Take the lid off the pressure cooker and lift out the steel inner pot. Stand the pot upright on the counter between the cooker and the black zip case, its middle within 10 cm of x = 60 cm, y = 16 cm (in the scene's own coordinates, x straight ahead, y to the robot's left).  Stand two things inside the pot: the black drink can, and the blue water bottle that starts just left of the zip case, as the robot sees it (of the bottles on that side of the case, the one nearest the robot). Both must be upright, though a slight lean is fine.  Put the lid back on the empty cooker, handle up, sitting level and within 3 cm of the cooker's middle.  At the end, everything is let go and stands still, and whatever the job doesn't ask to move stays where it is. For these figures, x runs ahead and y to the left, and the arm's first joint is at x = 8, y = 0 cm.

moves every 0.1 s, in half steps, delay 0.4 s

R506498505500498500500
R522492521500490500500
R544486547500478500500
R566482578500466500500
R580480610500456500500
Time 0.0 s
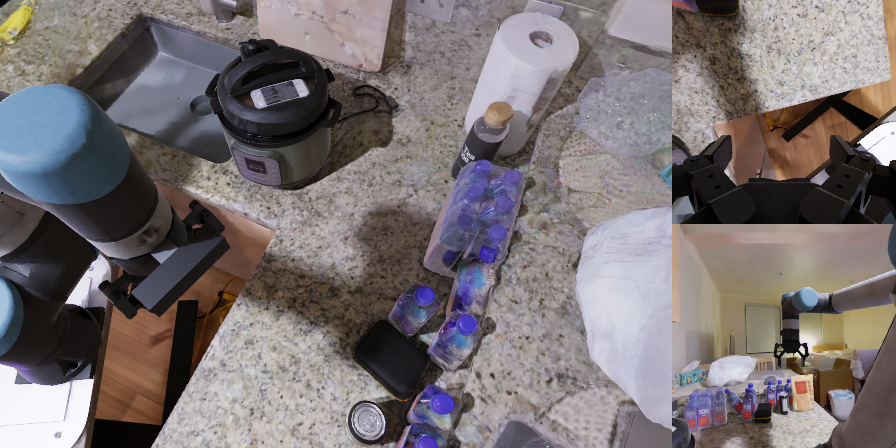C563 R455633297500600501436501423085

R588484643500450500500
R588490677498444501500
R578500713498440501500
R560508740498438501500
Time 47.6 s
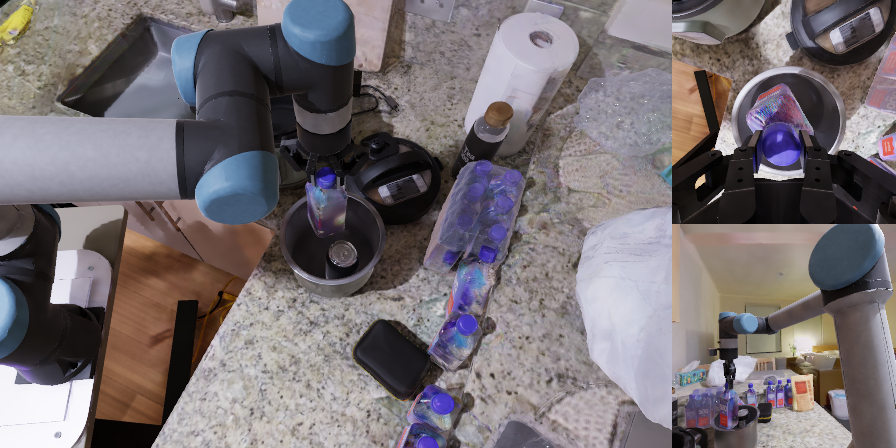C563 R500655346501600500599499489031

R501508497
R499508498
R502506499
R502506499
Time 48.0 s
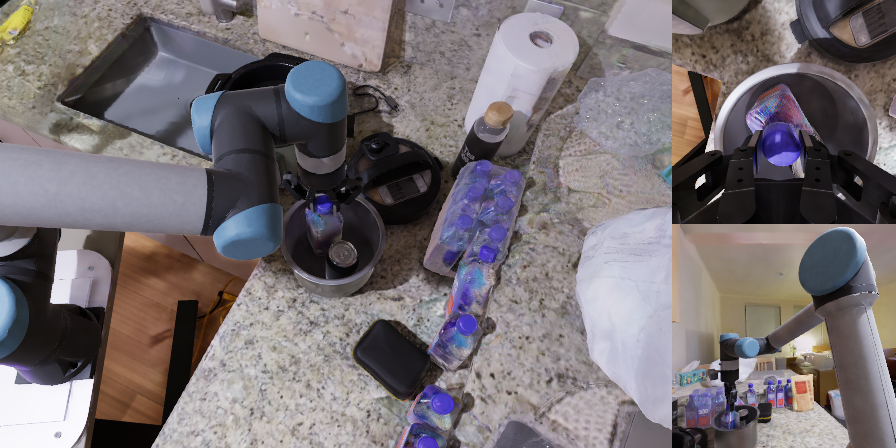C563 R498673346501600500599499489031

R502504499
hold
R499510498
R499520498
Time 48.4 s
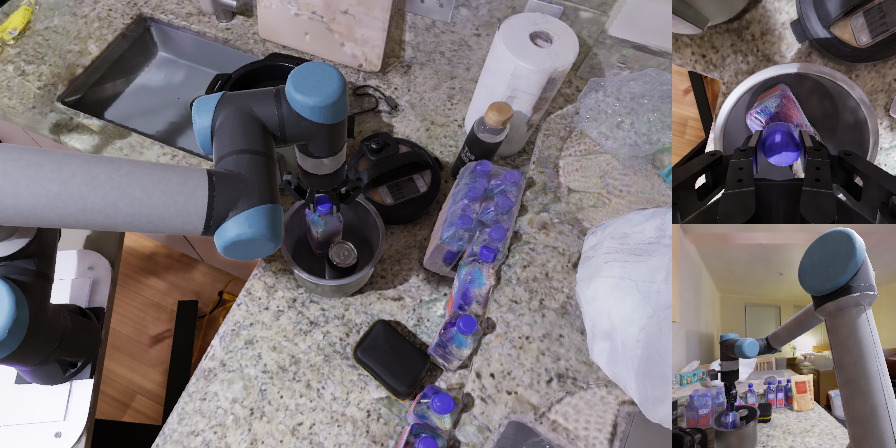C563 R498673346500600500599500489031

R500522500
R502516499
R500508500500500500514
R499506498
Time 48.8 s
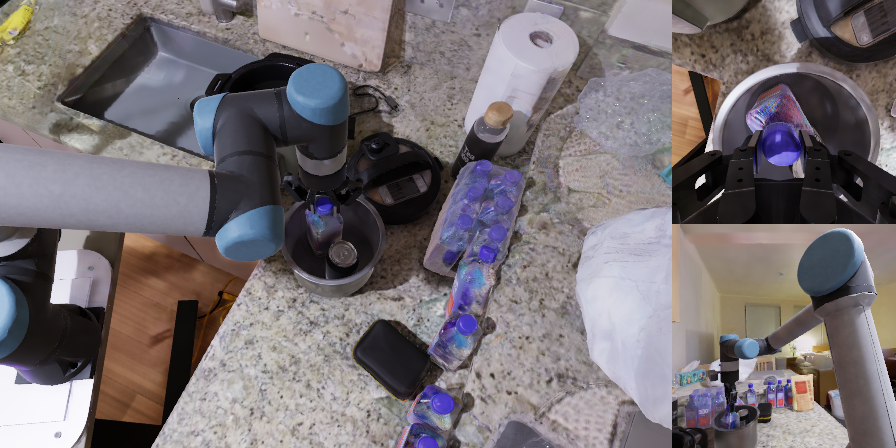C563 R498674346500600500599500489031

R500504500500500500516
R500504500500500500509
R498492501500500500510
R498478501500500500508
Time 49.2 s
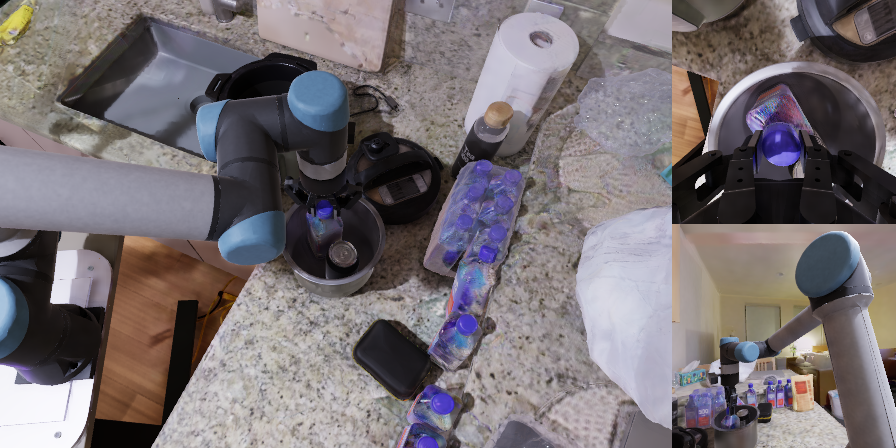C563 R499677346500600500599500489031

R498468501500500500507
R500466500
R500464500
R500462500
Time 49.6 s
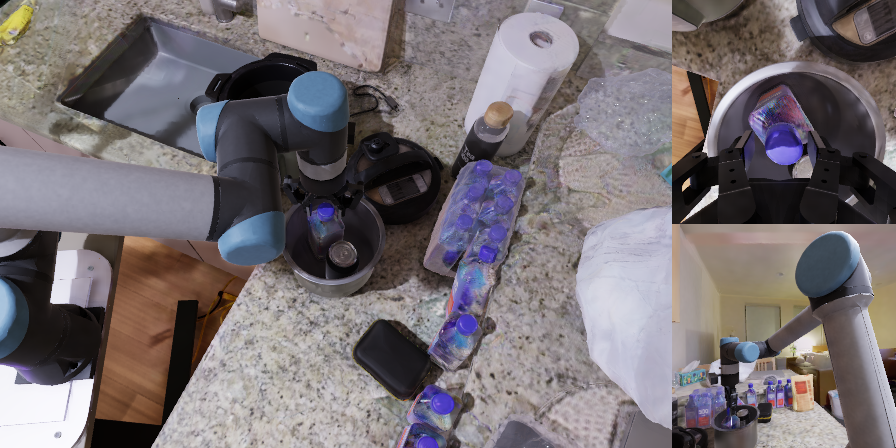C563 R499676346500600500599500489051

R500462500
R500470500
R500482500
R500492500
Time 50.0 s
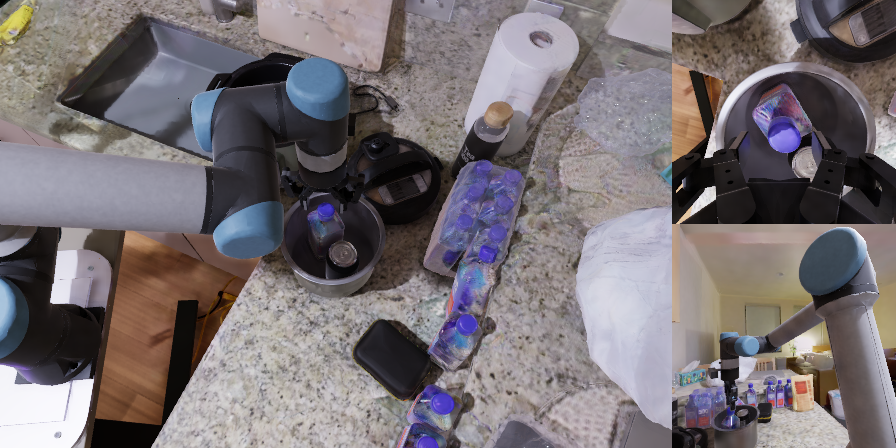C563 R499671346500600500599500489055

R500494500
R500494500
R500496500
hold
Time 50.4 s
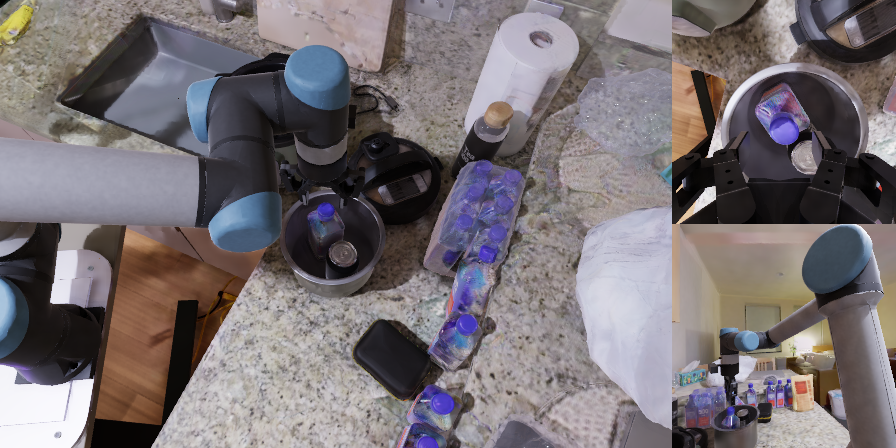C563 R499667346500600500599500489055

hold
hold
R502500503500502500500
R511502509500508500500
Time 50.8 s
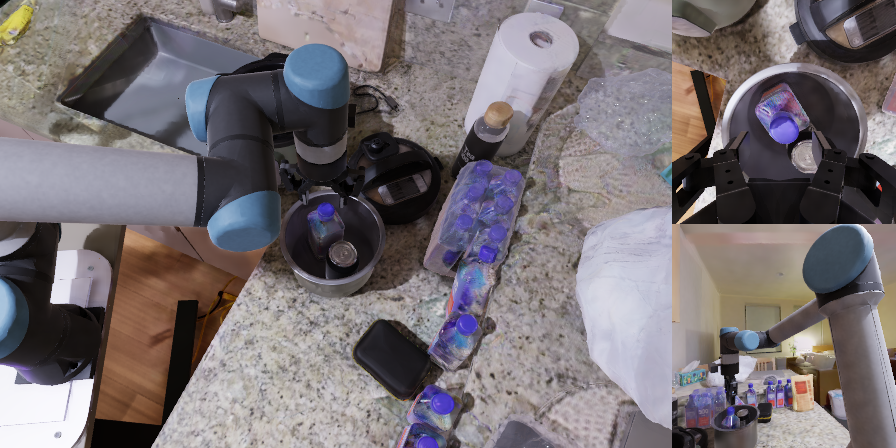C563 R499666346500600500599500489055

R525506519501516502500
R539510529501524502500
R549516539503532501500
R557522551503538501500
R562528559503544501500
R567532566503546501500
R568538570504550502500
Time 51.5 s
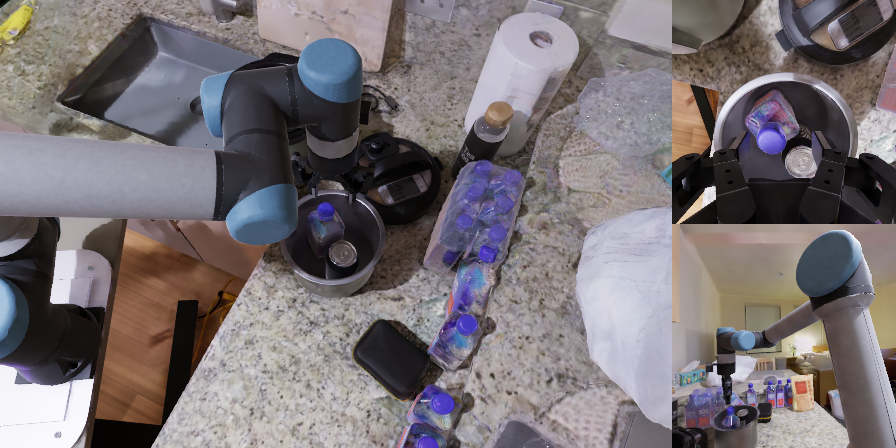C563 R504666349500600501598500478055

R568544575504552502500
R566548576504552502500
R562552576504552502500
R556552575504548502500
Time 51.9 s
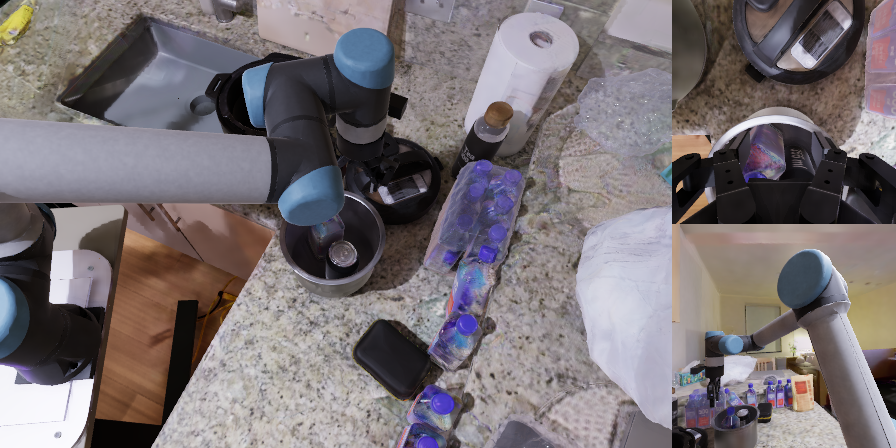C563 R516670359501600502588500452055

R548554574502546503500
R542552568502542503500
R534550559503538505500
R525542551502530503500
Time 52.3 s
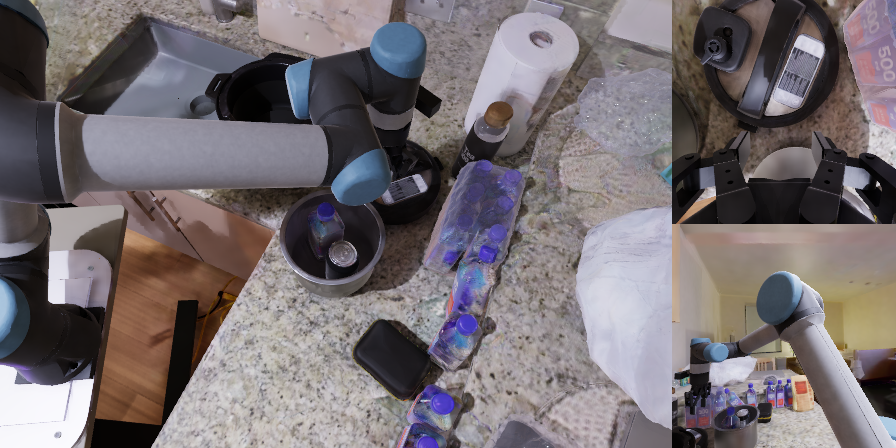C563 R528677372502600504567502426055

R517536539502522503500
R509526528501514502500
R503518512501506502500
R499510506
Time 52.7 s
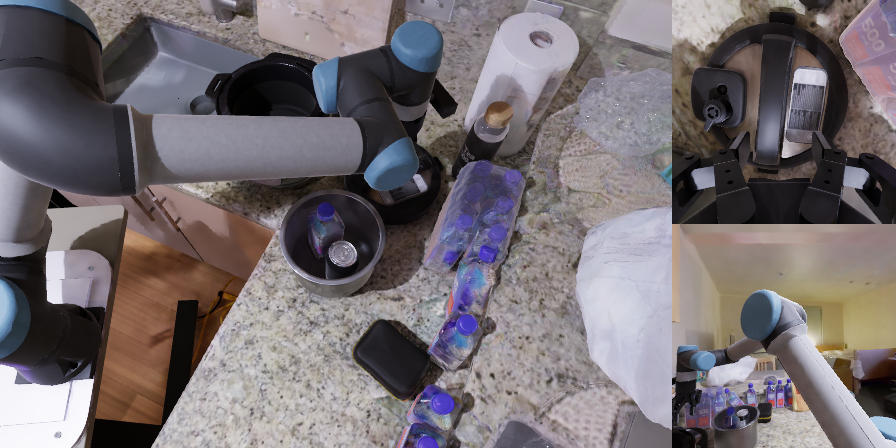C563 R536685383501600505545504411055

R498510504
R498510504
R498510504
R498506501
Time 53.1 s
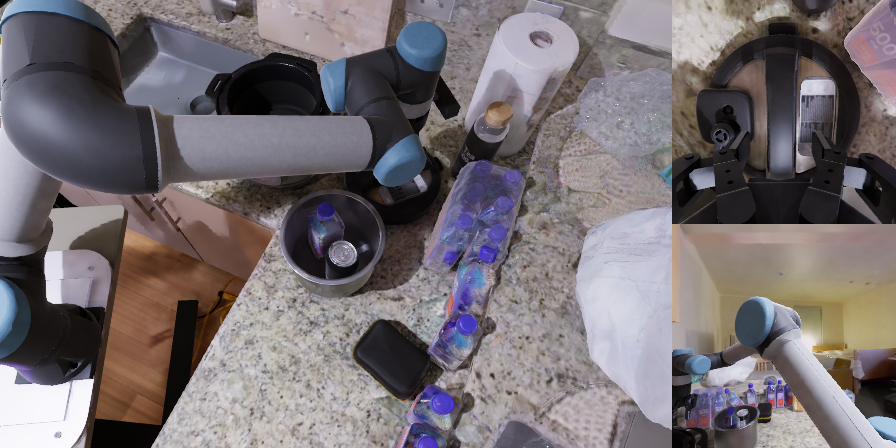C563 R538688387501600506538505408055

R498504501
hold
hold
R498512501500500500491
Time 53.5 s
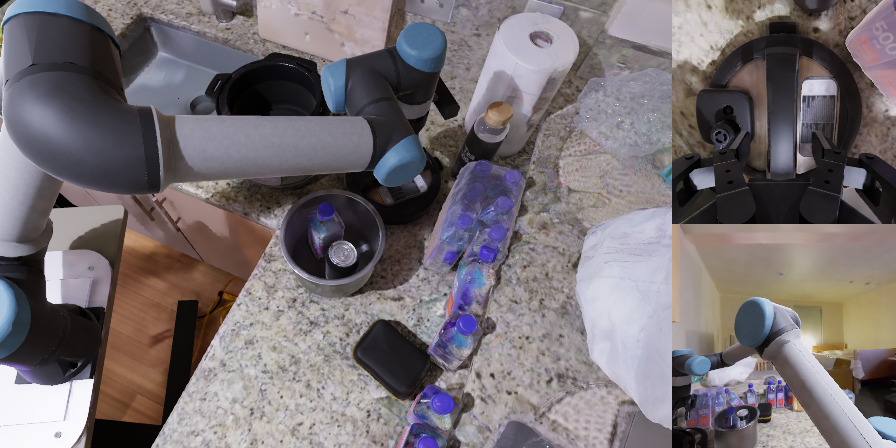C563 R538688388501600506538505408055

R498520501500500500491
R499526503500500500492
R498524501
R498522501
R498520501
R498518501
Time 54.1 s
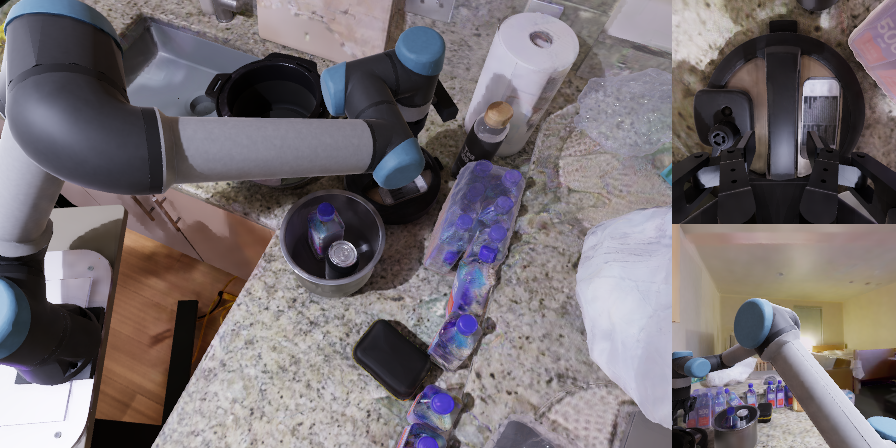C563 R538691388501600506538505408046

R498516501
R498514501500500500490
R498512501500500500490
R498508501500500500480
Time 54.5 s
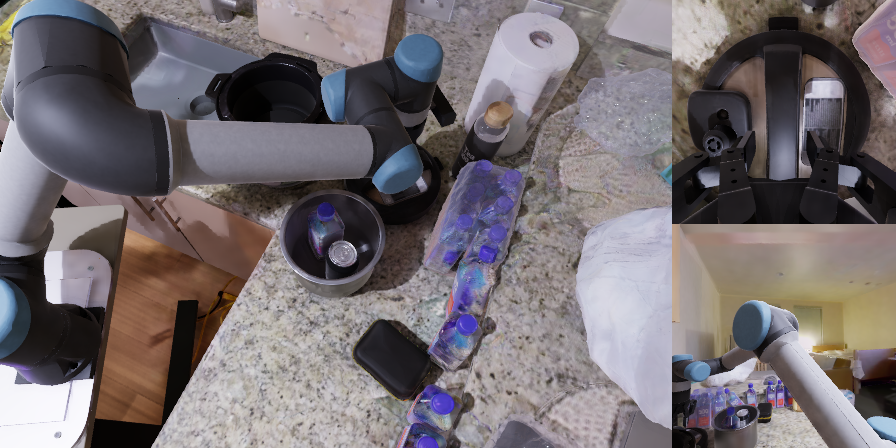C563 R538694388501600506538505408046

R497506499498500501489
R498504501498500501466
R499504498500500500472
R499502498500500500472
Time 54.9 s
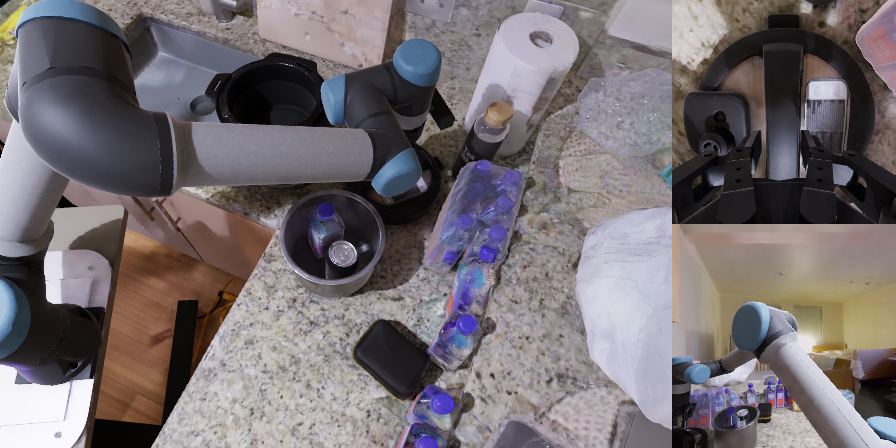C563 R538696388501600506538505408035

R499502498500500500472
R499490498
R499478498
R499470498
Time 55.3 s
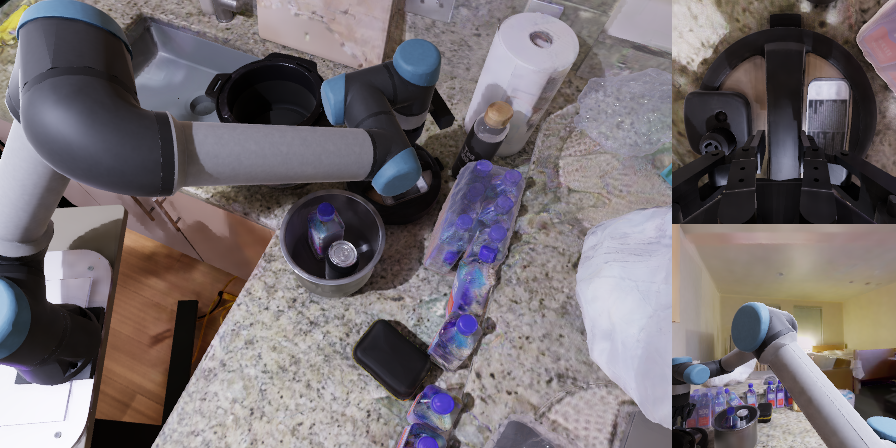C563 R538697388502600506538505408028

R502474499
R503480501
R506484501
R506484501
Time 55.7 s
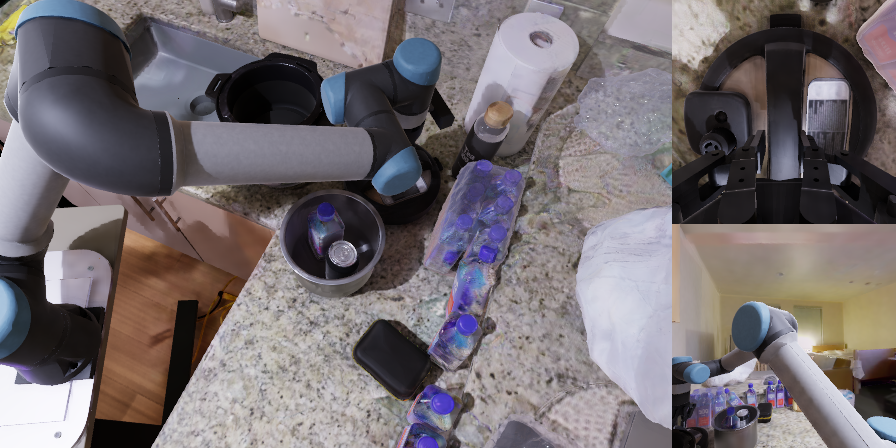C563 R537696388501600506538505408028

R503488501
R502492499
R502494499
hold
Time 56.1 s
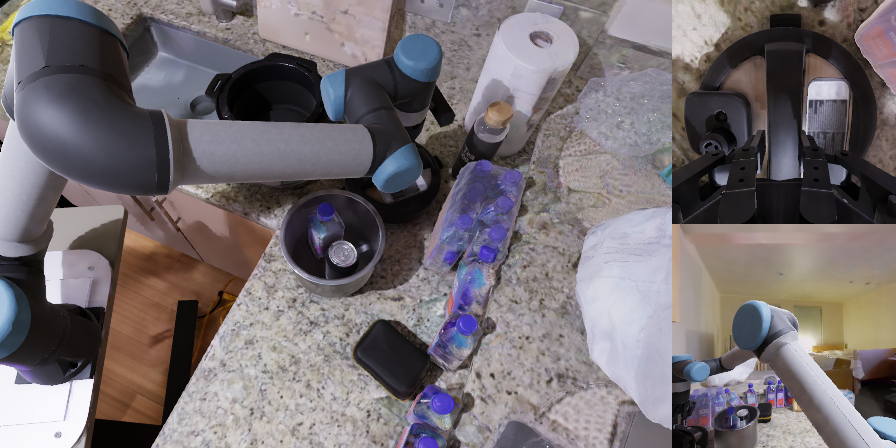C563 R537694388501600506538505408028

hold
hold
R503486501
R512448504498500501490
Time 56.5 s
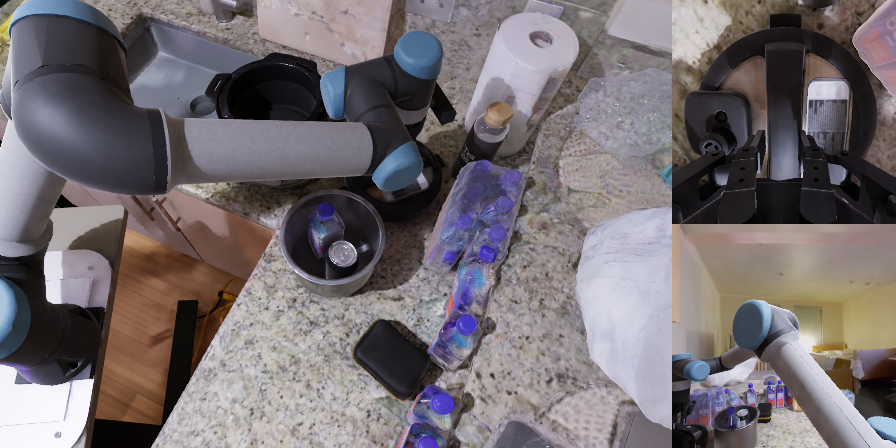C563 R537693388501600506538505408028

R519396506
R522348507494500502490
R511320505494500502490
R498310501493500500490
R485322496496500501490
R479352495
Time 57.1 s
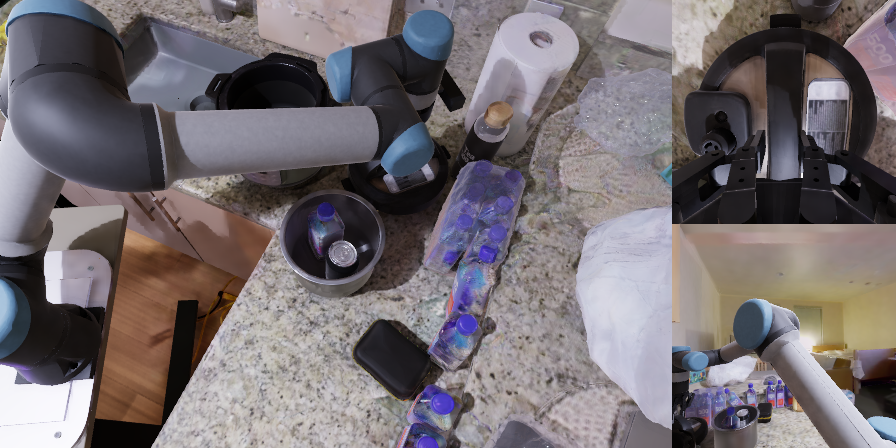C563 R540681389500600505538504408028

R481404496498500501490
R490456500
R496490501
hold
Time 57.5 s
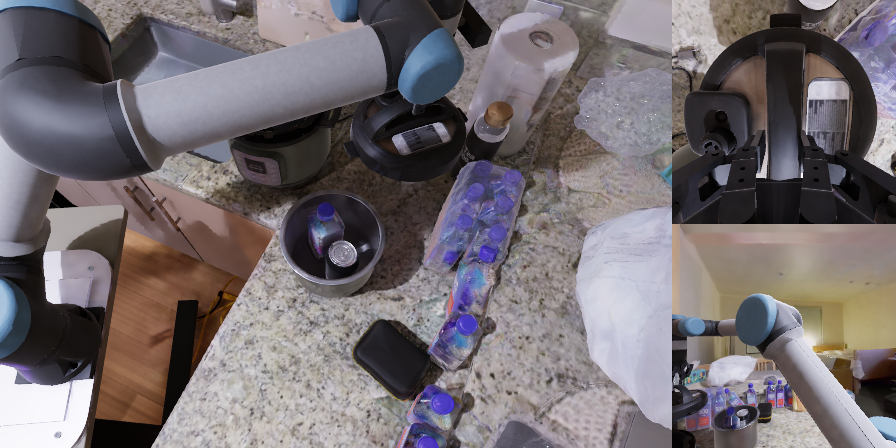C563 R539648388500600501538501407028

hold
hold
hold
R485500513
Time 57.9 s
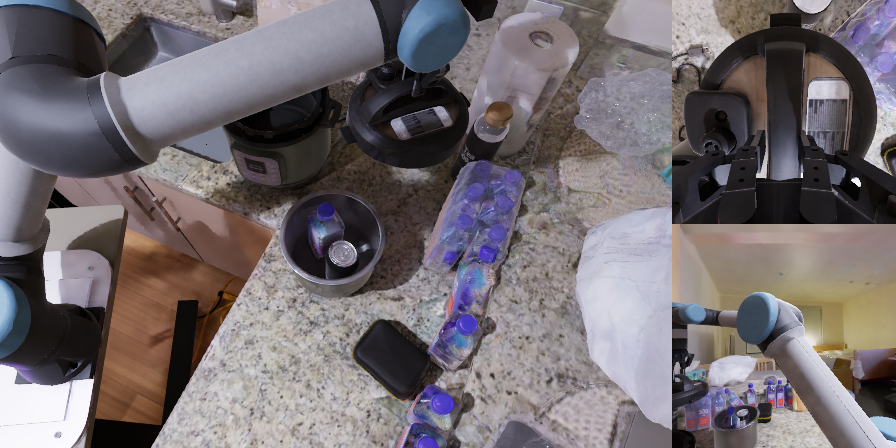C563 R538639388500600501538501407028

R440498544
R379494578
R320494602
R282498603
R265506589
R275512565
R311516540
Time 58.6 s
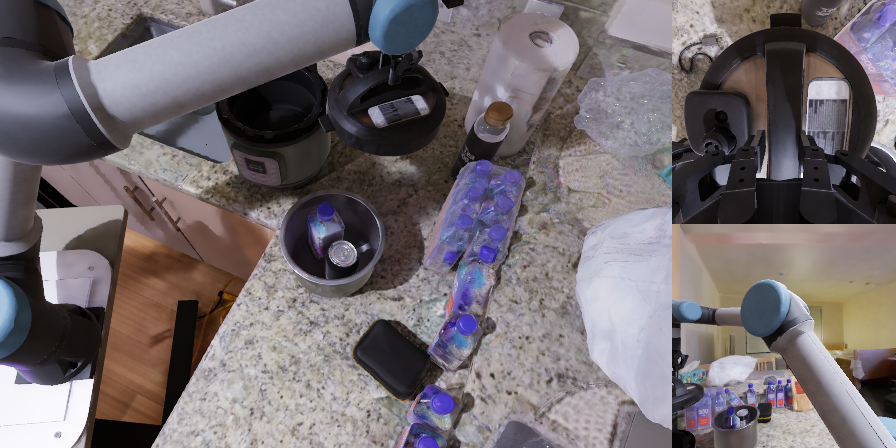C563 R524639397499600500538501407028

R375512520
R444506507
R487502502
hold
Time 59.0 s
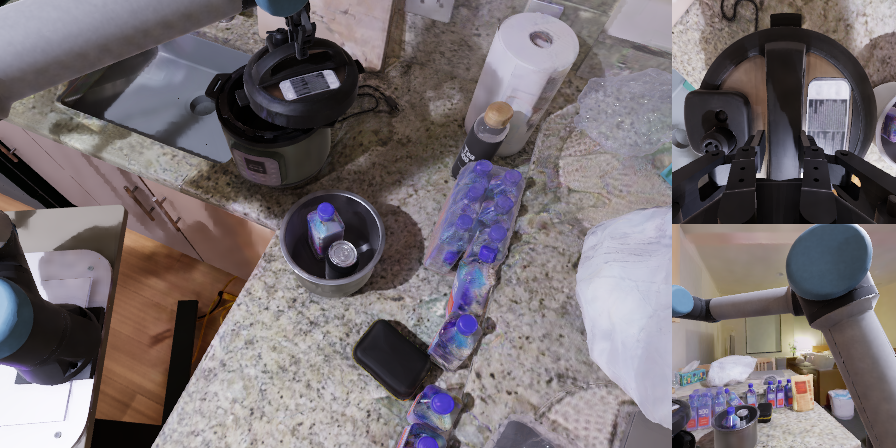C563 R483640412500600500538500407028

hold
hold
R500514500
R500526500
